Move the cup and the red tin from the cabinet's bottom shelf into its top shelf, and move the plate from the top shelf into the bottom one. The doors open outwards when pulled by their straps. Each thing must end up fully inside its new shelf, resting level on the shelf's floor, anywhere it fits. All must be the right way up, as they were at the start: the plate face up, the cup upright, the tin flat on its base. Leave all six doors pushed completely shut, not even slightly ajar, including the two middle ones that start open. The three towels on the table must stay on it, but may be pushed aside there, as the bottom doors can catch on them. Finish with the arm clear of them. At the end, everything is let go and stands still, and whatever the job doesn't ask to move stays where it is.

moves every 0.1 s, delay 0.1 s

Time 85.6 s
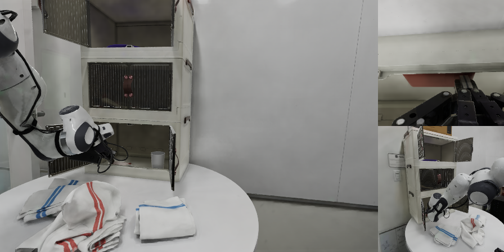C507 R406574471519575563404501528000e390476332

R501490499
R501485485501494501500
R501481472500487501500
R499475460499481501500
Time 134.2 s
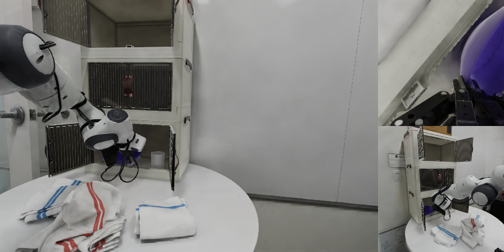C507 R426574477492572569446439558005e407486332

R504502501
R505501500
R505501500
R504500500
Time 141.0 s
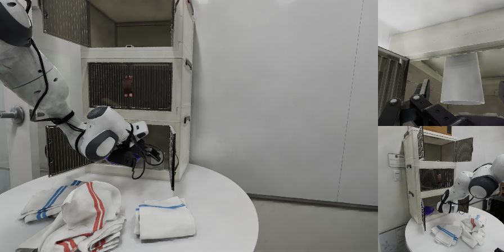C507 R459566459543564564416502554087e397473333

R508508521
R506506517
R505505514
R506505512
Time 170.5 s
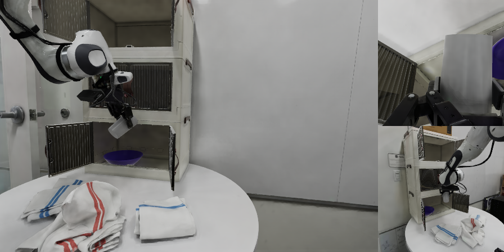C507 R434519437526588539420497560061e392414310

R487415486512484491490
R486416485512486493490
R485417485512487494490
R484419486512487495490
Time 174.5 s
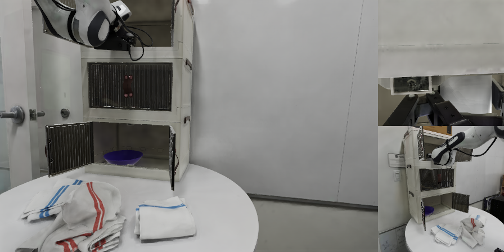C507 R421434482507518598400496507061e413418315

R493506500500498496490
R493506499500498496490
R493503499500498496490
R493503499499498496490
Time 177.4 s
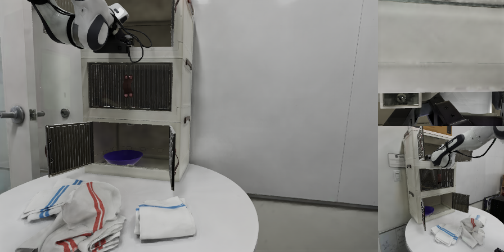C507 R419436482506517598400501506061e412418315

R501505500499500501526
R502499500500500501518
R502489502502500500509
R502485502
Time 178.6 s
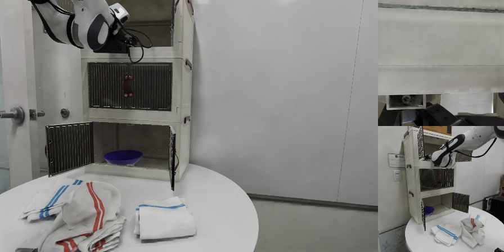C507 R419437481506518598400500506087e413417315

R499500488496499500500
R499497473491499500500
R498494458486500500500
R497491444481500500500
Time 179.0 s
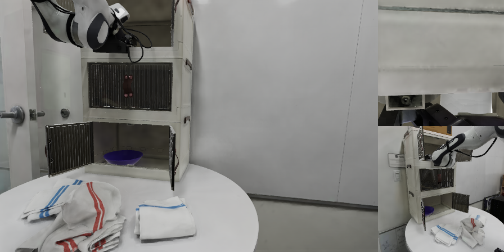C507 R419437480505522597400500505087e412414312

R498491445483501501500
R499493441481502502500
R501497443481503503500
R502500446482504503500
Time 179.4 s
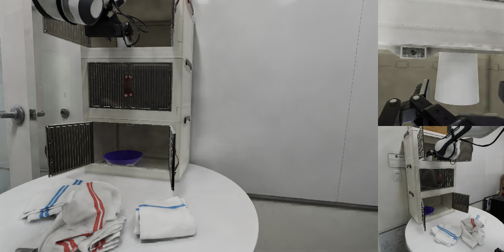C507 R417432469504538592400502504087e409405301

R503501457487504503500
R504502461489504502500
R505505466490503502500
R506505468490503502500
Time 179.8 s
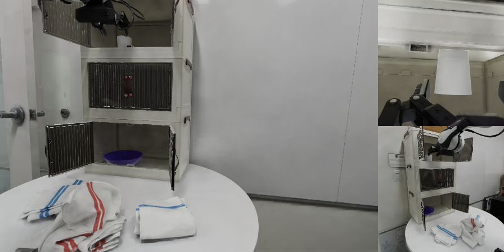C507 R416431461506548587400501506087e407399293

R505503470491503502500
R505501472492503502500
R504501474493503502500
R504502475494502502500
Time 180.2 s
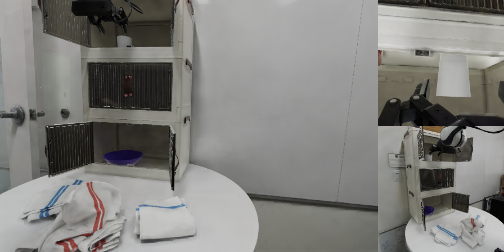C507 R416430457506554584400501507087e407397290

R505502476494502502500
R505503477495502502500
R505503480496502502500
R504503483497502501500
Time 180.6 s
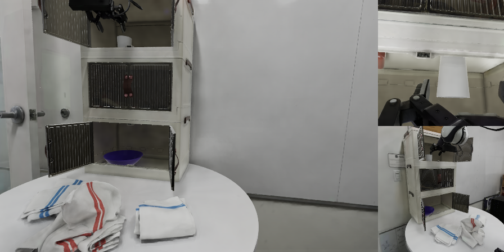C507 R416430454506557582400501507087e407396287

R504504485497502501500
R504504486498502501500
R505504486498502502500
R505503487498503502500
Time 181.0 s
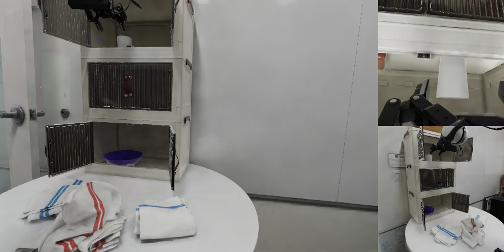C507 R416430453506558581400501507087e407396286

R504503488
R502501491
R500501494
R500501498
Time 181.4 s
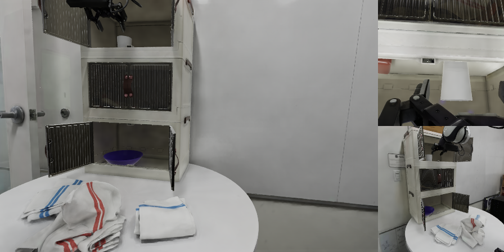C507 R417430450507559580400500509087e407395284

hold
R500500502
R500500503
R500499503
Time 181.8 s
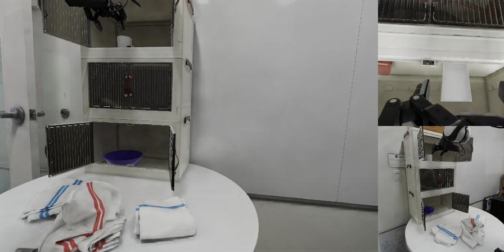C507 R417431450507560580400500509087e407394283

R500499503
R500499503
R500499503
R500499503
R500499503
R494499489501500500474
R488500475501500500474
R483500461501500500477
R486500463501500500488
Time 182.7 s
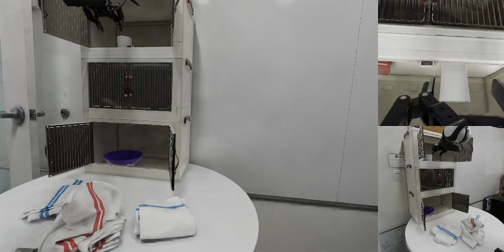C507 R415431447508560580400501510064e407393281

R482500459501501501481
R478501457501503501483
R472503454501504501486
R476503463501502502500
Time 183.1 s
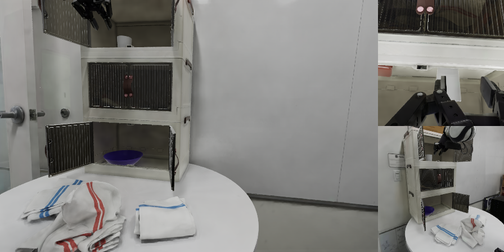C507 R410430438512559580401502513044e408391273

R472504463500503502491
R468504464500505502491
R462505461499507502493
R470505468499505502500
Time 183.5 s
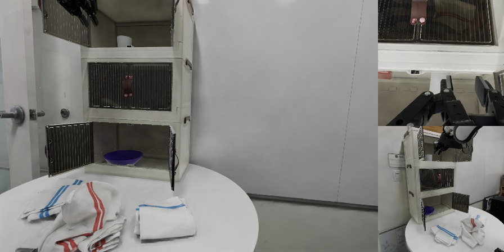C507 R401431430515559579402501518035e409389266

R471504467499505501491
R472504467499506500491
R467505464500507500493
R473504470500505500500
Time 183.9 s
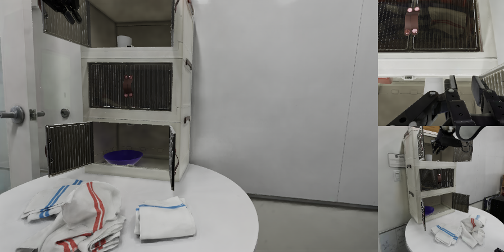C507 R392431423520559578403500524025e408389260

R472504469500506500491
R472505467499506500491
R467506464499507500491
R473505471499505500500
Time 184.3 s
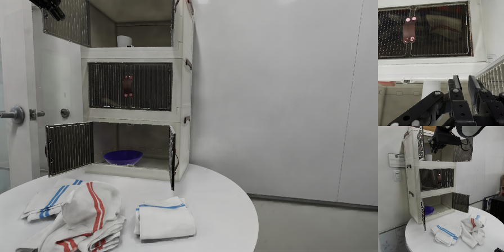C507 R383432416525560576405500531016e407388256

R471505469499505500491
R470506468499506500491
R464507465499507500493
R471506471499505500500
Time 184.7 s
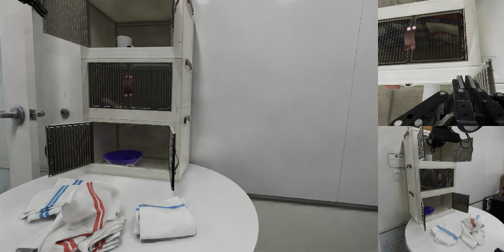C507 R375432409530560574407499538007e406388253

R467506476500504500493
R464505482500504499493
R458506484499504499494
R451504496
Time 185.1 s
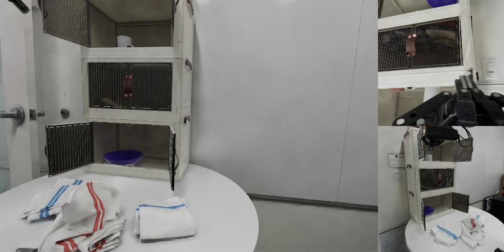C507 R365433403534560573410499543000e404388253

R448503508
R448504519
R461506520
R467506529
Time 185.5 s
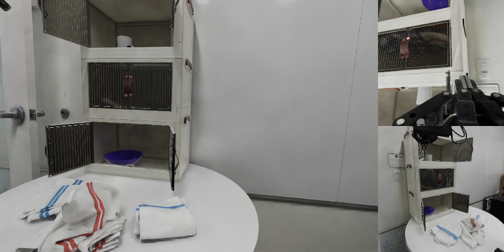C507 R353432404535559572410499544000e401389259

R471505537
R473504538
R483504542
R493505545
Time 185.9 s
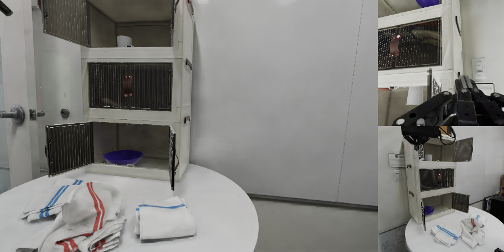C507 R348433413536559572411499545000e397391269

R503504548
R504503537498498499500
R505503539498497499500
R505502541498496499500
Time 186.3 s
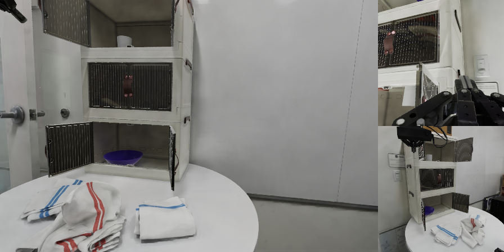C507 R352433424538560571412499548000e395393277

R507502547498495499500
R502503538498494499500
R510504520498494500500
R517504501498494500500
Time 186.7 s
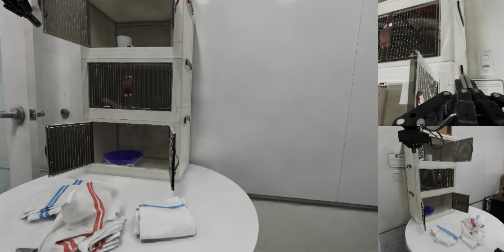C507 R357433433539559571412500548000e394395282

R526503487498495500500
R523504482498495501500
R528505476498494501500
R532506474497494501500
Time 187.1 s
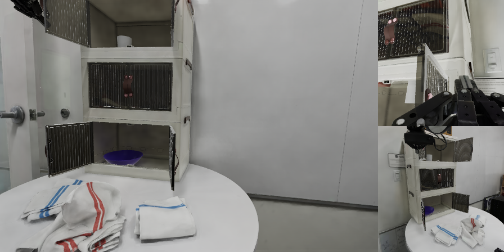C507 R365432433539558571412499548000e397394280

R538507472497494501500
R530507475497494501500
R531508478497493501500
R533509482497491501500
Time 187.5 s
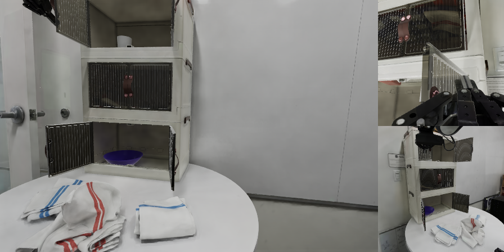C507 R377431428539558572412500548000e401391273

R538509485497490501500
R531509488497491502500
R532508492497490502500
R531507497497488501500
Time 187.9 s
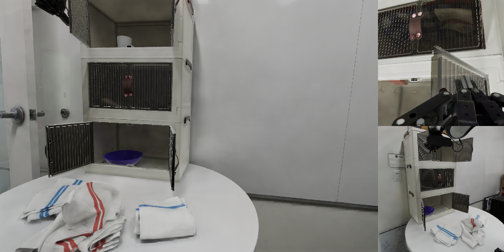C507 R390432427536558573410500544000e404390268

R535507501497486501500
R528506501498488501500
R528505506499488501500
R526504511499488501500
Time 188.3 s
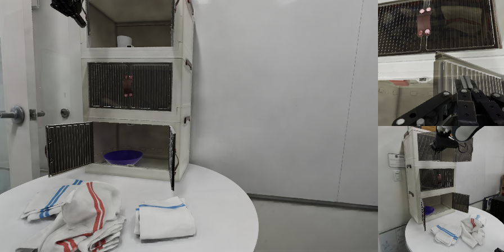C507 R401433429530560575407501536000e407389267

R529504517499487501500
R523504517499489501500
R522504524500489500500
R520503532501488500500
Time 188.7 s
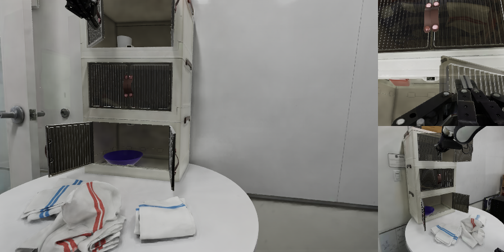C507 R411433433523561576404500529000e408390269

R522501539501488500500
R519499536502490500500
R517498538502492499500
R513498536502494499500
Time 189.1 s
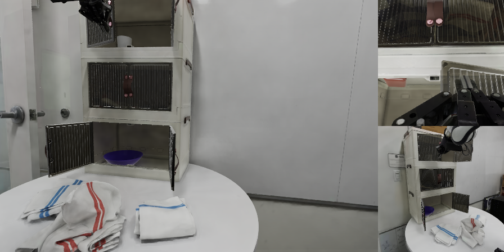C507 R417434440516562577402499521000e408392276

R510497535502495499500
R509497532502496499500
R508497529502496499500
R506498522502497499500
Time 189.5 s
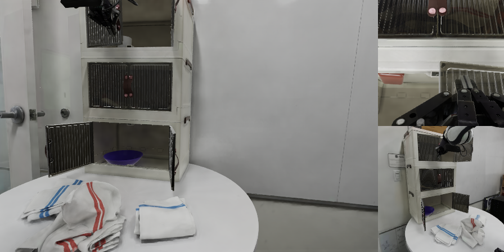C507 R420434447514562577402500518000e408394282

R505498519502497500500e506507517
R503498517e506507515
R503497517
R504497517
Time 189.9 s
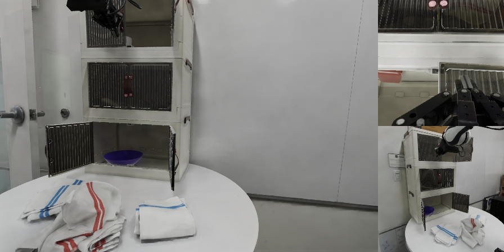C507 R421434451513561578401499517000e408395286

R504497518
R504497517
R503497514
R502498511
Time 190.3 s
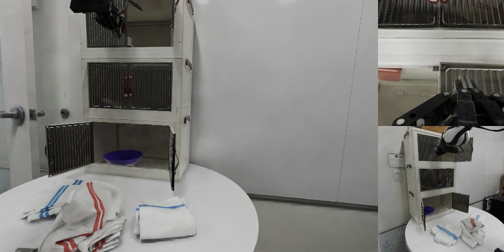C507 R422434454514561578402500517000e409396288

R500498508
R499499506
R499499504
R500500502
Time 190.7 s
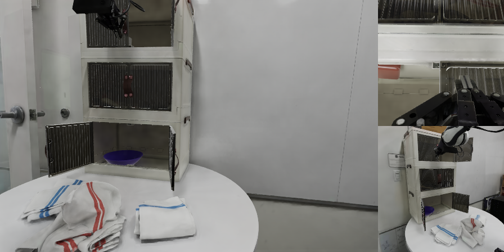C507 R422433455512560579401500516000e409397289

hold
hold
R500500502
hold
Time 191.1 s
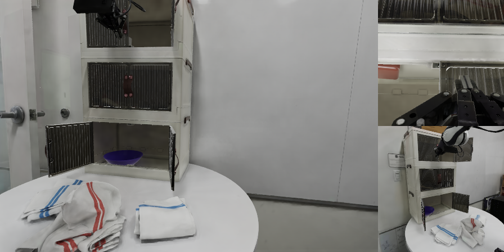C507 R422433455512561579401500515000e409397289

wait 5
R505500488
R511500474
R517500460
R516500458
R518500450500498500500
R519501446500496500500
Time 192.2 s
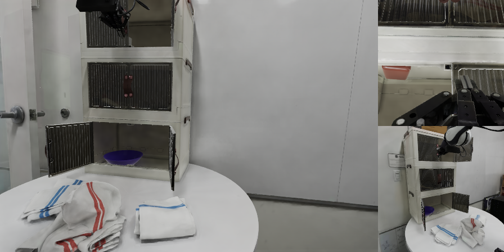C507 R428433450512561579401500515000e410395285

R523502442500495500500
R519503448500496499500
R520503447500496499500
R521504447500495500500
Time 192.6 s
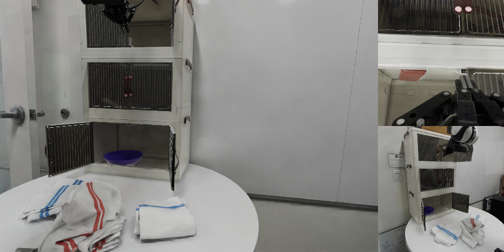C507 R435432440508561579401500511000e411392277

R525505444501495500500
R523505451500496500500
R525505449500496499500
R525506447499496500500
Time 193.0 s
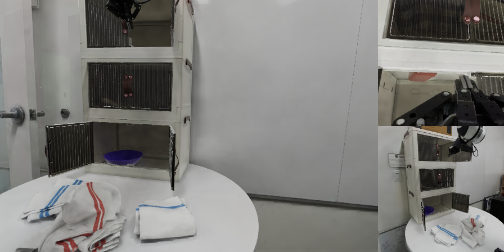C507 R442432432504559580400500505000e411390269

R527507443499495500500
R520507449498496501500
R519507448498495501500
R518508448498494502500
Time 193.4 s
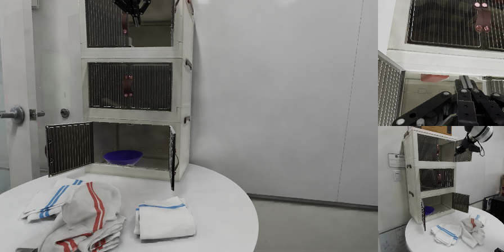C507 R451432422502560580400502501000e412389262

R522509445499494502500
R517509452499495503500
R518509450499495503500
R517509450499494503500
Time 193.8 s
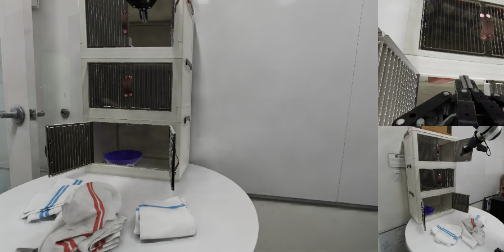C507 R459431412498560580400502496000e413388255

R520510447499494503500
R515510454499495503500
R516510453499495503500
R516511452499494503500
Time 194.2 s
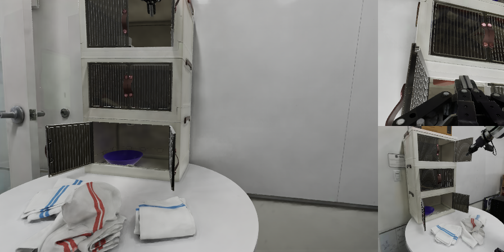C507 R467431403495560580400503491000e415389250

R520512448499493504500
R515512455499495504500
R518512457500495504500
R521512459500495504500
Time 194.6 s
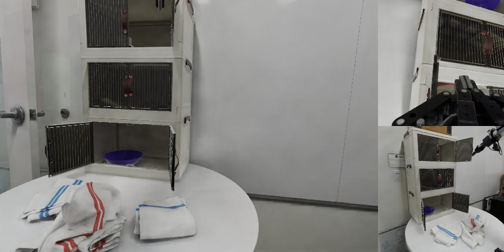C507 R475430393491560579401503486000e416389245

R527514458499495504500
R521513465499496504500
R526510477499497504500
R530508488500498504500
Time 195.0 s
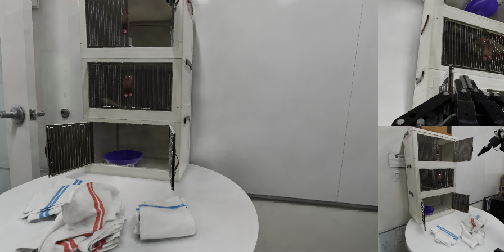C507 R483431385487560579402503482000e418389243

R538509495499499504500
R533512498499500504500
R533513509498500503500
R532513518498500503500
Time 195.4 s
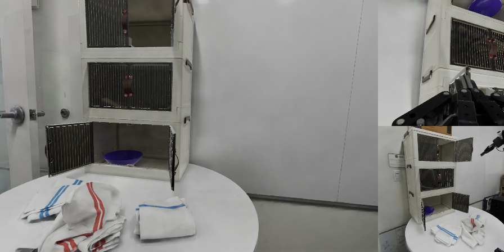C507 R493431385486559580402503481000e420389249

R533512522497500503500
R524512531497501503500
R514512538497501502500
R504512543497502502500
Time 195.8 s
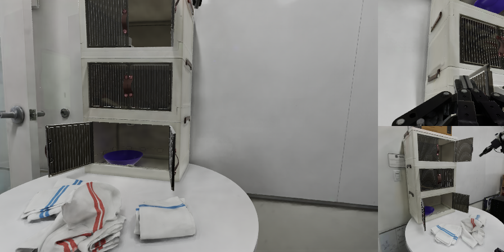C507 R500431394485559580402502479000e422390262

R501511532497502502500
R501510531497502503500
R502508531497503504500
R501506535498503504500
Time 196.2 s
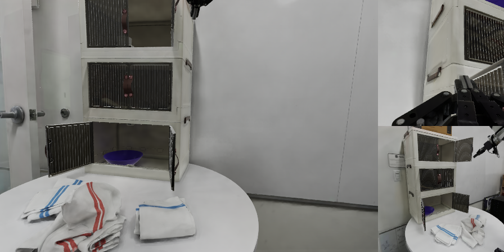C507 R497432407484559579403504478000e422393274

R503506526497504504500
R490507510497504504500
R478506494497504504500
R468503482498505505500
